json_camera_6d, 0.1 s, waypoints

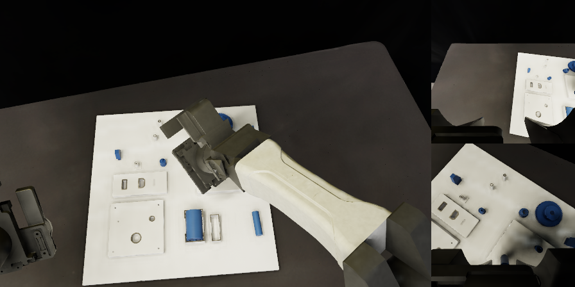R -10 68 749, -29 7 95, 76 -58 28, 44. L -289 137 541, -18 -30 94, 97 -21 12, 74. Camera 754, -1 -45 -89
{"right": {"position": [-0.010, 0.068, 0.749], "rotation": [-0.576, -0.810, -0.111, 0.765, -0.582, 0.276], "gripper": 0.044}, "left": {"position": [-0.289, 0.137, 0.541], "rotation": [-0.164, -0.930, -0.329, 0.969, -0.214, 0.121], "gripper": 0.074}}

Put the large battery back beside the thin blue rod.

{"right": {"position": [-0.010, 0.047, 0.698], "rotation": [-0.571, -0.814, -0.104, 0.770, -0.576, 0.276], "gripper": 0.044}, "left": {"position": [-0.289, 0.138, 0.541], "rotation": [-0.163, -0.930, -0.328, 0.970, -0.212, 0.121], "gripper": 0.074}}
